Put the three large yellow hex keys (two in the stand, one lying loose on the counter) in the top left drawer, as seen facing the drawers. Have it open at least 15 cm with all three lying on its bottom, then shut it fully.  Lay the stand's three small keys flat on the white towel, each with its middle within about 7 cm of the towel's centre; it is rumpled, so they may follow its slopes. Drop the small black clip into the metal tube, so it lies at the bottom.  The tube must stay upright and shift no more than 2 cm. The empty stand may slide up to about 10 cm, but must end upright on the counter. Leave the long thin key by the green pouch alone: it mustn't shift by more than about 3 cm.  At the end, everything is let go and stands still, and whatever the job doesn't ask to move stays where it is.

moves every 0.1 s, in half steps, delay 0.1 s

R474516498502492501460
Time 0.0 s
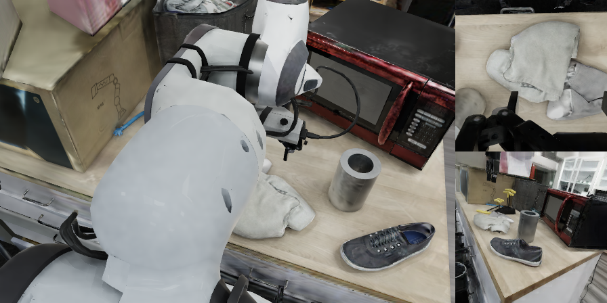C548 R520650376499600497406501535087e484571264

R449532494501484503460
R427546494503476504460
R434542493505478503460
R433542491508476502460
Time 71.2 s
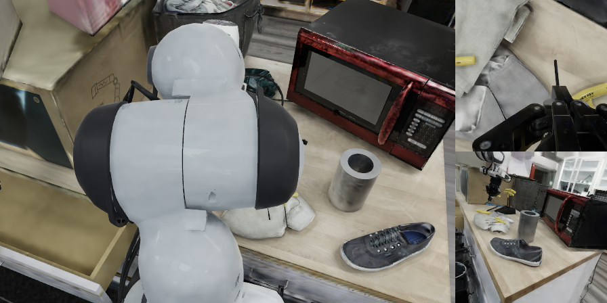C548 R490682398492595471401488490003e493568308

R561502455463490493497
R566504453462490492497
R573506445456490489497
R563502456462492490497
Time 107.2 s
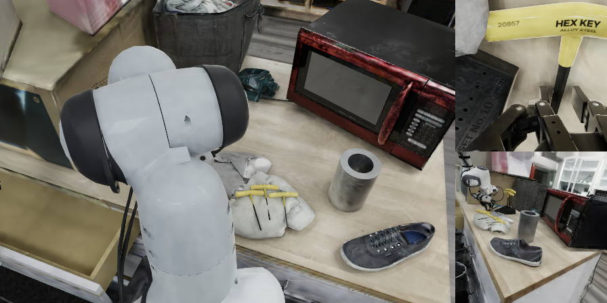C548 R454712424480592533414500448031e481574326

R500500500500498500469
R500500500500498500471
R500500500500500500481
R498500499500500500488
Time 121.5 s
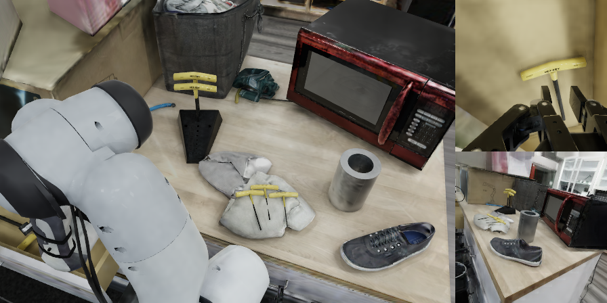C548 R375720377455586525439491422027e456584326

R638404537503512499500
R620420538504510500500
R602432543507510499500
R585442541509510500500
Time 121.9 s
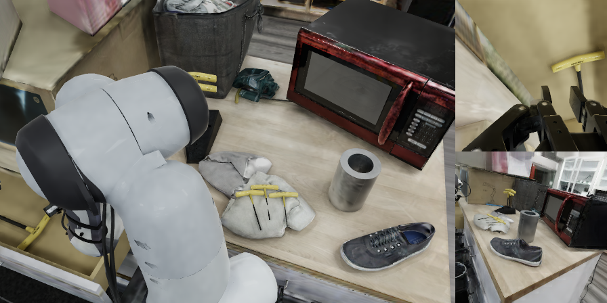C548 R395707383456585530434492425027e472574320

R553456529506506501500
R549460532506508501500
R553458542506510501500
R561454553508512502500
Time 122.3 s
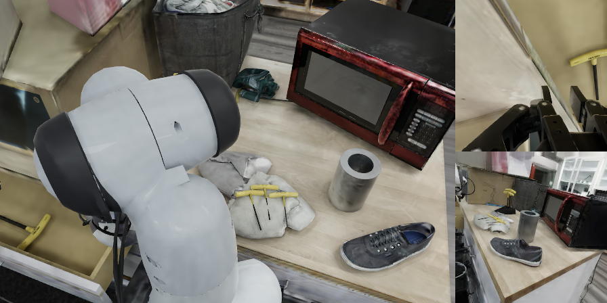C548 R405701387457584534431494428027e480570315

R550460548508512502500
R554460552507514504500
R556462553509514505500
R563458561509516505500
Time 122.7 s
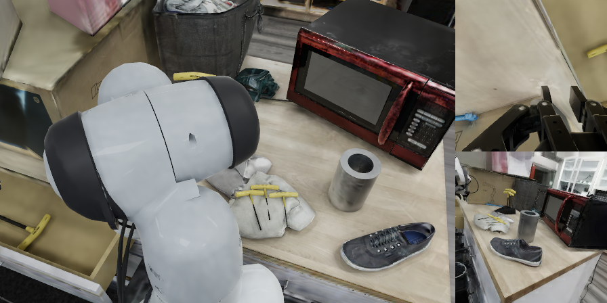C548 R414696393459582539426495433027e484569311

R552464553509514505500
R552462558511514505500
R554462561511516505500
R561460569512518506500
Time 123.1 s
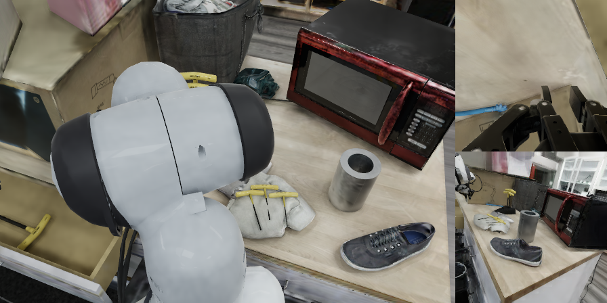C548 R423692399462581546420496440027e487568308

R551464559512514504500
R553466563513516505500
R556466566513518505500
R564464573515518505500
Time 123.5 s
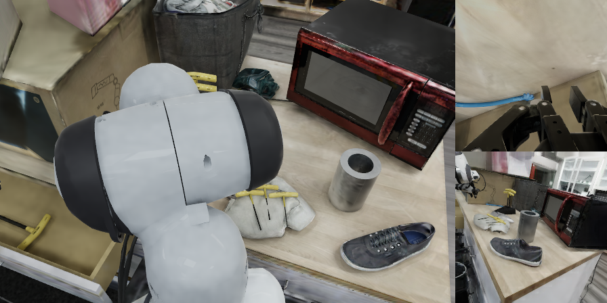C548 R432688407466578553414497449027e489567306

R550470561512514504500
R552470565512514504500
R557468569514516503500
R565464580514518503500
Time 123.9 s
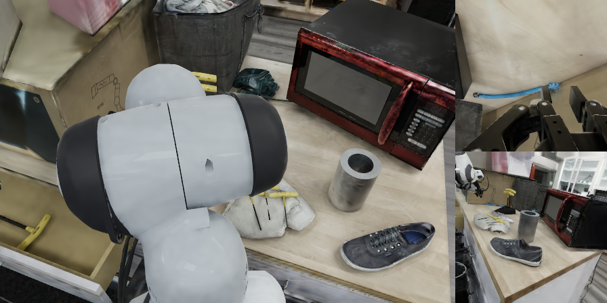C548 R440684414469575559410496457027e489567305

R552472569513514502500
R551474571513514502500
R556472580513516500500
R562470590513518500500
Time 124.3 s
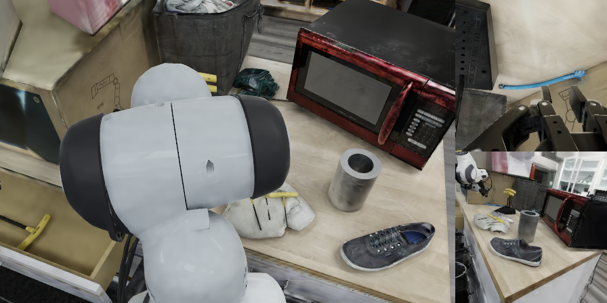C548 R451681422475572565405497468027e490567305

R549476581512512499500
R549480585512512499500
R557486592512514499500
R562490599513516497500
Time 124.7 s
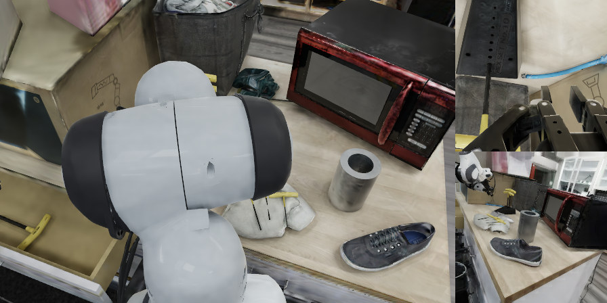C548 R458677428480570569403497475027e490567306

R552494592511512496500
R546498586511510496500
R542500582511508496500
R539500578509508496500
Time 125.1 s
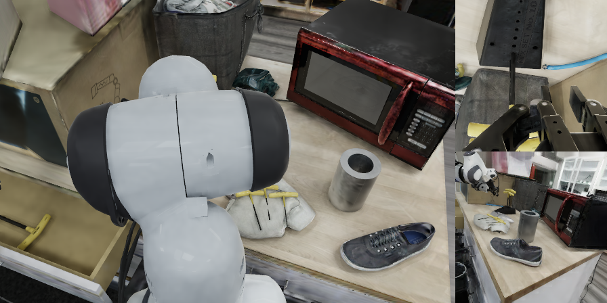C548 R467676436486568572402498483027e490568310

R535502572509506496500
R529500566508504497500
R523500561508504497500
R522502558506502496500
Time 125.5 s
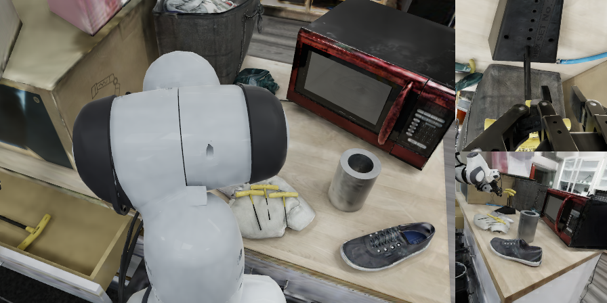C548 R470676439488567574401498486027e490569313

R519502555506502496500
R519502555506502496500
R519502555506502496500
R517502551506502496500
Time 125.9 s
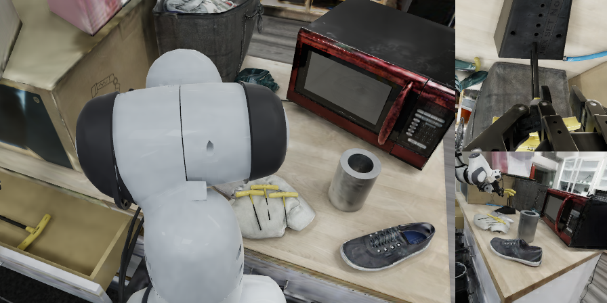C548 R472675442489566574401498487027e490569314

R512502547506502496500
R508504542506500496500
R504504540506498496500
R502504539504498496500
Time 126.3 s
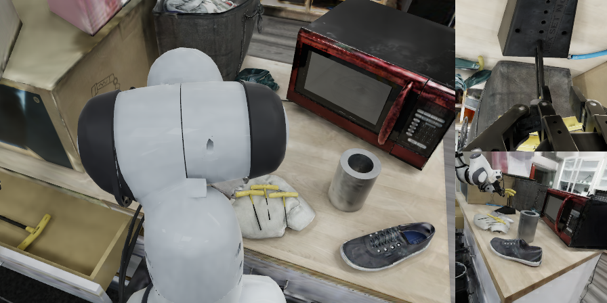C548 R474675443490566575401498489027e490570316

R503502538504498496500
R503504533
R503508526
R500508513
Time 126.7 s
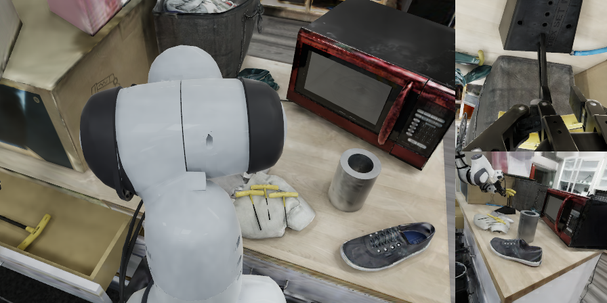C548 R474675447491565576401500488027e490570318

R497504505
R498500499
R498496495
R501496494
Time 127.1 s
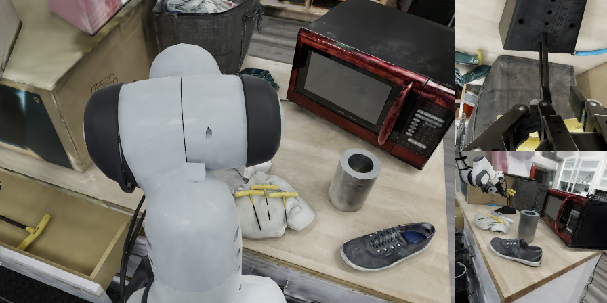C548 R474676448491565576401500488027e490571320

R501496494
R501496494
R501496494
R501496494
R501496494
R501496494
R501498494
R502500492
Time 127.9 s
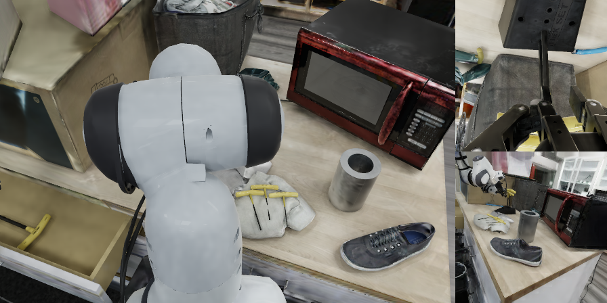C548 R474675449491564576401500488027e490571320

R502504492
R501504494
R500502496
hold
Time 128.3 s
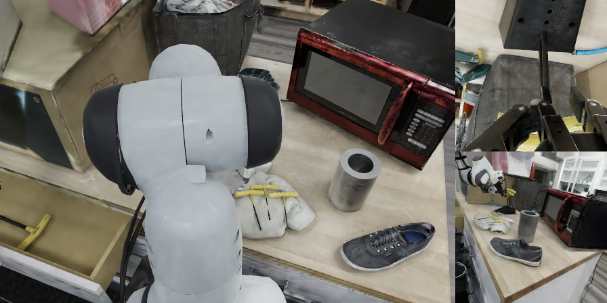C548 R474676448491564576401500488027e490571320

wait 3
R502516519
R505528534
R505536547500502500500
R505540556
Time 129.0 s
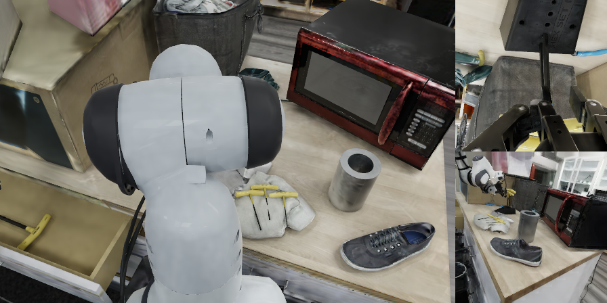C548 R475678448491565575401500488027e490572322

R501534555
R501530555
R499526551
R498522548
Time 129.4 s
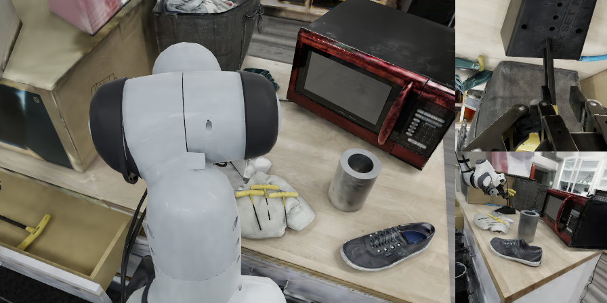C548 R475681452492566575401500489027e489573326

R497522546
R498520544
R499520542
R499520542
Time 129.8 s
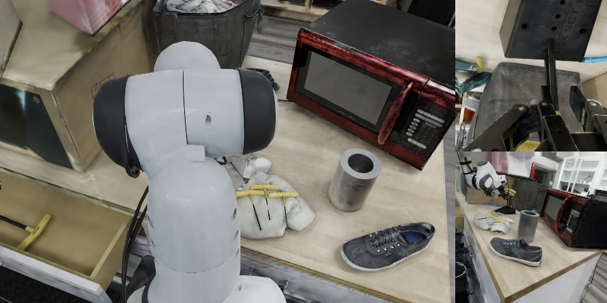C548 R475683455492566574401500489027e489575329

R499516538506502501500
R499514533506500501500
R499510529
R498508526
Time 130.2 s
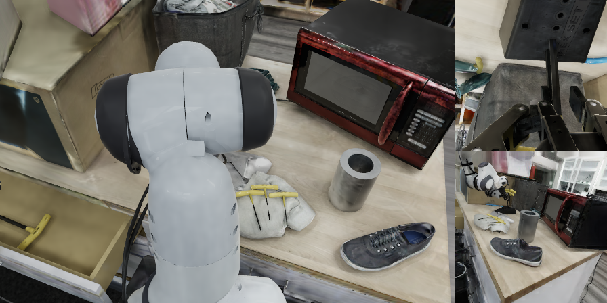C548 R475684456492566575401500489027e489576331

R498508526
R499506524
R498508521
R499508515
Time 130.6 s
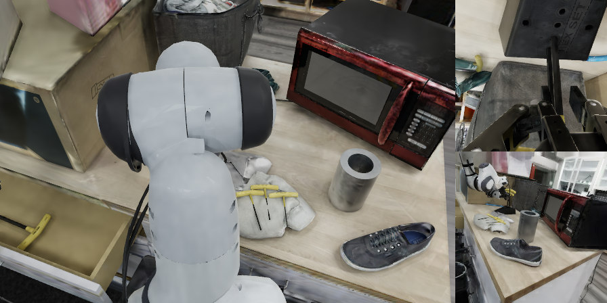C548 R475684458492565576401500489027e489577333

R497504510
R496500503
R496498498
R497496496
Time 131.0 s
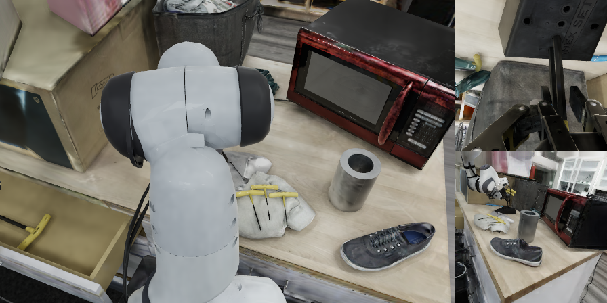C548 R475685460491564576401500489027e489578335

R498496495
R498496495
R498496495
R498496495
R500496496
